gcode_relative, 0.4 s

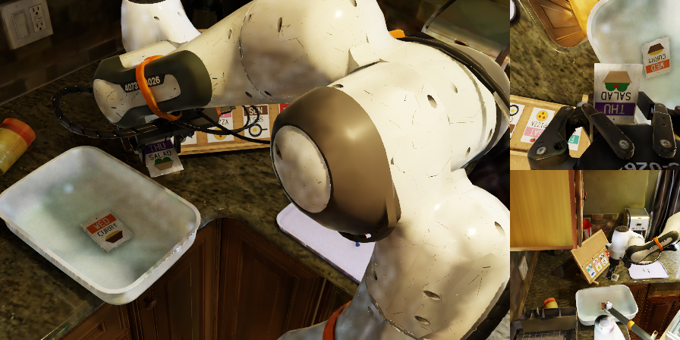R 492 295 173, 14 2 -99, -39 92 -3, 61. Camera -255 192 837, 73 -8 -68, -4 -100 8

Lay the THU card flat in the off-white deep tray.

G91 G1 X-47.2 Y62.1 Z-66.8 A-2.1 B3.8 C10.9 S20.8
